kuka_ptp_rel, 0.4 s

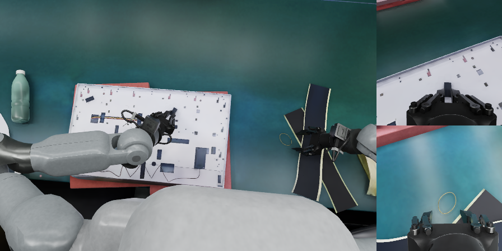R joints 65 11 -145 95 39 3 -36, 330 -385 36, 10 40 -91, 97 -24 0, 58. L joints 19 -36 58 -125 -82 21 -56, 380 78 98, 60 -25 -76, -40 -91 -2, 14. Camera 115 -2 1073, 22 2 -97, 9 -100 0

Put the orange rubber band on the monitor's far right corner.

R: GRIP(59.1)
L: PTP_REL {A1 -0.10, A2 0.01, A3 -0.13, A4 -0.17, A5 -0.10, A6 0.07, A7 -0.11}
L: GRIP(0.0)
